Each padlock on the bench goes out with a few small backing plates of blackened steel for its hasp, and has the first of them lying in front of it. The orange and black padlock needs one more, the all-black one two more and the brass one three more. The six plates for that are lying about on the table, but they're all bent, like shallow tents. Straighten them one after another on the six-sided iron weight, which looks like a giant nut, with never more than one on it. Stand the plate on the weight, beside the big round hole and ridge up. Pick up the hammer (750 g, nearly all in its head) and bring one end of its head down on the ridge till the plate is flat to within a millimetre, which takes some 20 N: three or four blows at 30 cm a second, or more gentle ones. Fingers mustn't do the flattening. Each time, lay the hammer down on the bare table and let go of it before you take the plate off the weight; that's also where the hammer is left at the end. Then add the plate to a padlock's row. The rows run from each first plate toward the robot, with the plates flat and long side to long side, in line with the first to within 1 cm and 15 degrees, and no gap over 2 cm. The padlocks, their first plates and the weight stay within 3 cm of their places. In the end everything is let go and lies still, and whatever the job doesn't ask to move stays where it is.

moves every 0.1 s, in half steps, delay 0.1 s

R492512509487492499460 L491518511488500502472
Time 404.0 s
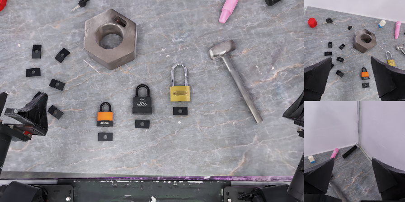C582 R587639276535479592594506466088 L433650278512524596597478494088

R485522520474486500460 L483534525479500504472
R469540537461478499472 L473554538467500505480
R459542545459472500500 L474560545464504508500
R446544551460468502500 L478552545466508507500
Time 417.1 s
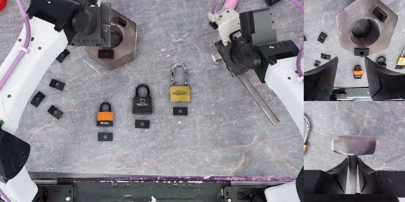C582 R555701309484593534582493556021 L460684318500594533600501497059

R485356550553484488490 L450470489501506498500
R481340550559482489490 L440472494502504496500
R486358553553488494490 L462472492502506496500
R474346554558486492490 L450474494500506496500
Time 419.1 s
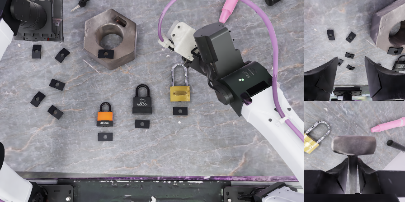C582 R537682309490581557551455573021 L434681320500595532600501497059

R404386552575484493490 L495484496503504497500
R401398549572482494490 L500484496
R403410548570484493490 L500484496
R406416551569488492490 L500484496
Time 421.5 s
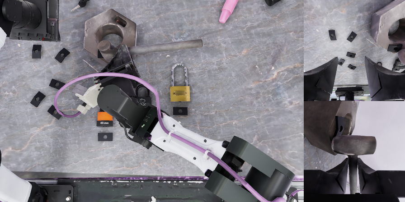C582 R481685314468537587474408530021 L433679320502594534600500494059

R472372520532506542490
R474374519530506541490
R476376520530506541490
R476376520530506541490
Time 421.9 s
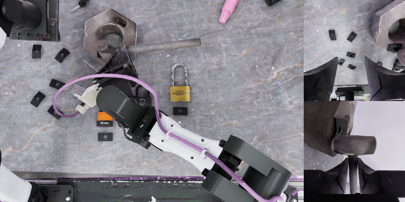C582 R480684314468535588473408527021 L433679320502594534600500494059

R477380518528506540490
R483392514527506538490
R491414511521506533490
R498438506516504524490
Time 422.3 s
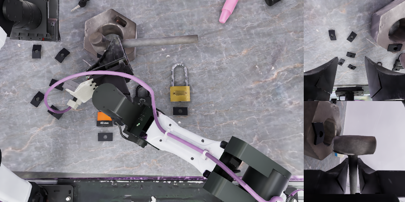C582 R477676316467526590481404521021 L433679320502594533600500494059

R500454504511502520490
R497462503508500517490
R497468501507498514490
R497474501504498511490
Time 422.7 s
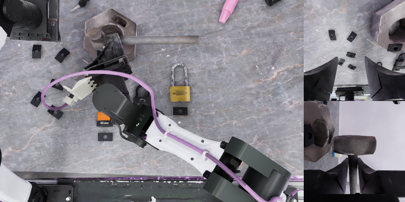C582 R477672316467521592487402517021 L433679320502594533600500494059

R498480499504498506490
R500486500
R501490498
R501492498
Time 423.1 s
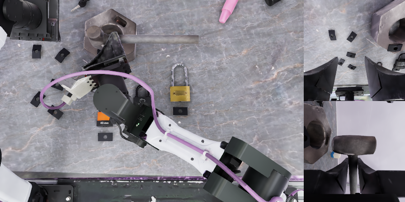C582 R476671317467518593490402516021 L433679320502594533600500494059

R499496497
hold
R498508499
R498512499
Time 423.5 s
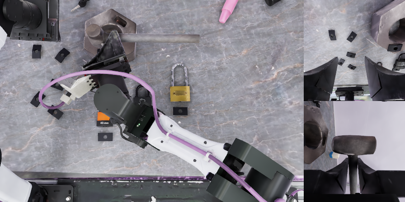C582 R476668317466516593492401515021 L433679320502594533600500494059

R498512499
R496512498
R498512499
R498510499
R500510500
R501510498
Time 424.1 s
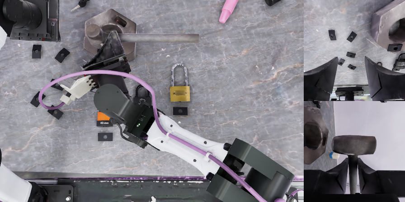C582 R476668316466516592492401515021 L433679320502594533600500494059

R500510500
R496532500497500497490
R491552505496500494490
R486574507495500491490
R483594510493500491490
R483618508501500503490
R489630506509500515490
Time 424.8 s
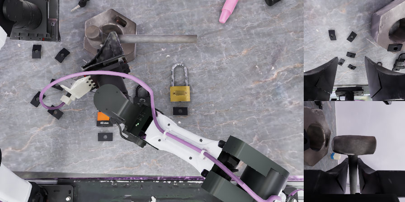C582 R475673317466517592492401515021 L433679320502594533600500494059

R492626503519500532490
R500622500524500541490
R501534498513500521490
R504470495494500493490
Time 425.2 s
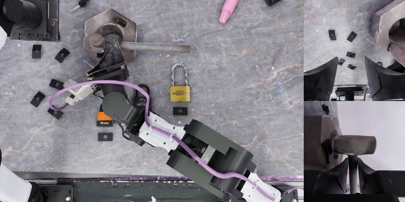C582 R474686318465503594506400505021 L433679320502594533600500494059

R504462495476500464490
R504458495470500454490
R502496494485498478490
R498548499499498502490
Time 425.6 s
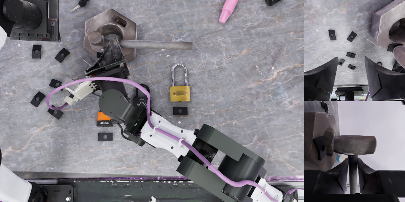C582 R474681318466511593497401511021 L433679320502594533600500494059

R496594500510498522490
R496626500519498532490
R500570496504498511490
R505488493490498487490
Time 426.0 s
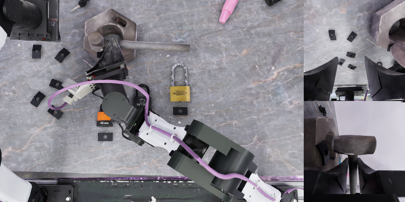C582 R474685318465502594507400505021 L433679320502594533600500494059

R505458493476500464490
R505454493470500454490
R504496495485500480490
R499552497497498501490
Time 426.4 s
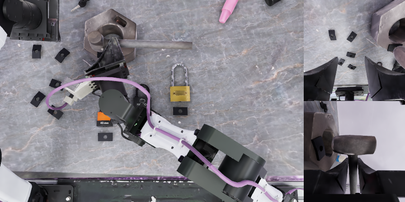C582 R474679318466511593496401511021 L433679320502594533600500494059

R496600500510498522490
R496628500518498534490
R502572496504498511490
R505488493490500487490
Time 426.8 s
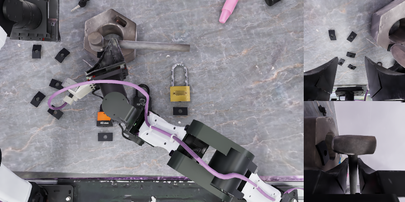C582 R474685318465502594506400504021 L433679320502594533600500494059

R505458493476498466490
R505454493469498456490
R502496494485498480490
R499552497497498501490
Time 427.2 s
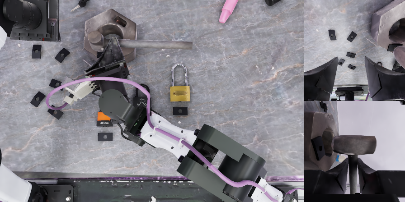C582 R475679318466511593496401511021 L433679320502594533600500494059

R496602500510500522490
R496632500516500533490
R499572497503498512490
R504484495491498490490
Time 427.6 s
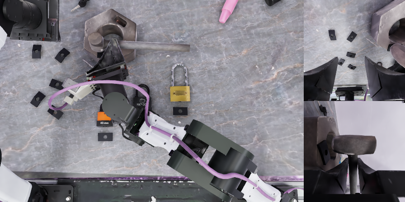C582 R474685318465502594506400505021 L433679320502594533600500494059

R504446495478498471490
R505430493474498465490
R502444494482500477490
R499478497487500486490
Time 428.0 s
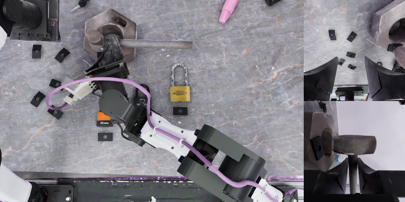C582 R475678318466511593496401510021 L433679320502594533600500494059

R495510502490500489490
R496526500489500491490
R495518502492500494490
R493508501
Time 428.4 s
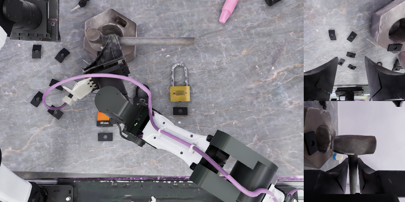C582 R475676317466516593491401513021 L433679320502594533600500494059

R492502503
R492496503
R494494504
hold
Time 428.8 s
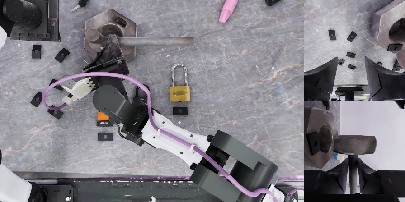C582 R474677318466518592490402516021 L433679320502594533600500494059

R498506499
R500508500
R500508500
R500508500
R500506500
R500506500
R525508502485504504490
R550510504470508509490
